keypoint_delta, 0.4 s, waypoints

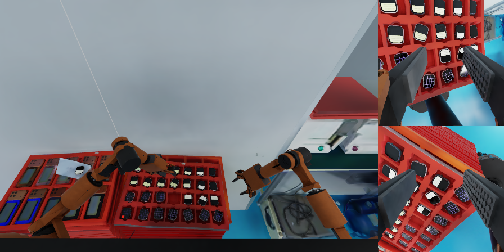R 230 804 375, -25 95 18, 44 28 -85, 54. L -89 726 399, 36 91 20, 93 -34 -10, 43. Base. Camera 926, 0 72 69, 100 0 0

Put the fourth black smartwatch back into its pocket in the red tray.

R500500500498499504502501496 L342565566460526495444504487 B500500499
